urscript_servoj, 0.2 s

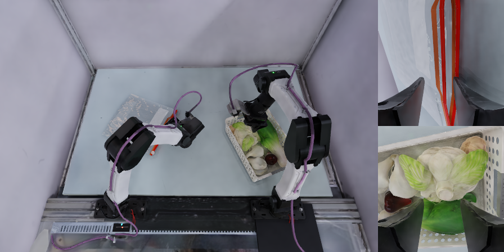R joints 9 106 91 -81 -23 -93, 312 -221 130, -15 37 -92, 98 19 -9, 48. L joints -45 115 63 -23 -54 1, 336 158 31, 68 46 -57, -28 -56 -78, 38. Camera -171 9 958, 50 3 -86, 1 -100 -3
servoj([0.1589, 1.8579, 1.5903, -1.4191, -0.4069, -1.6160]) # right
rq_move(109) # right
servoj([-0.7923, 2.0146, 1.0983, -0.4014, -0.9479, 0.0131]) # left
rq_move(141) # left

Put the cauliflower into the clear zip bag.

rq_move(113) # right
servoj([-0.7798, 1.9653, 1.0972, -0.3829, -0.9595, 0.0568]) # left
rq_move(184) # left
